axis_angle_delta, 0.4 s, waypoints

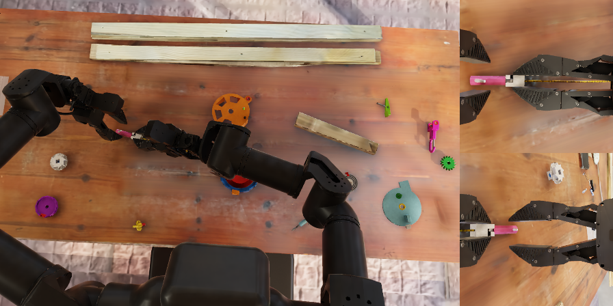R 424 269 24, 18 78 -60, 97 -22 0, 17. L 444 332 34, -6 -26 -97, -98 20 0, 39. Camera 141 -22 1122, 22 2 -97, 7 -100 0

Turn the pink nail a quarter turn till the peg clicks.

right position: 0.0 0.0 0.0; gripper: 0.0
left position: 2.2 -0.5 0.4; rotation: -0.24 -0.88 -0.42 0.2; gripper: 4.0
